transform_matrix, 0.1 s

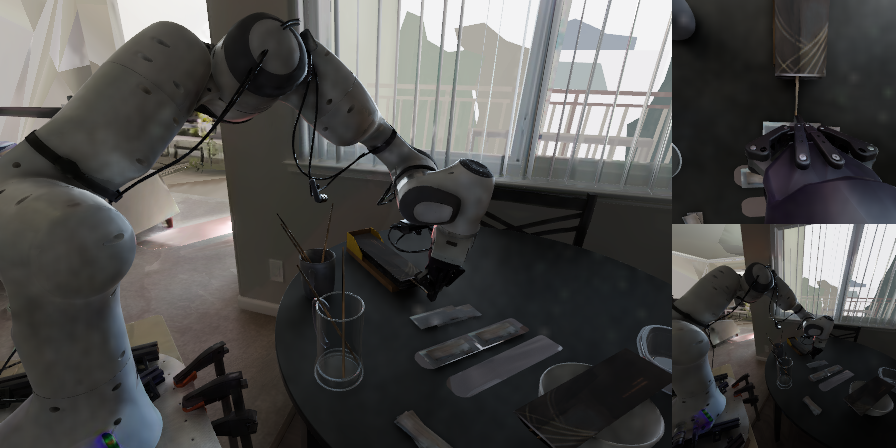R 682 19 43, 5 24 -97, 99 -17 1, 0. Camera 52 -504 562, 51 76 -39, 83 -56 1
matrix: 0.160 0.986 0.046 0.682 0.956 -0.166 0.240 0.019 0.245 0.005 -0.970 0.043; gripper: 0.000

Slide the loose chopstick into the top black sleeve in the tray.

matrix: 0.163 0.986 0.030 0.682 0.969 -0.166 0.183 0.021 0.185 -0.001 -0.983 0.040
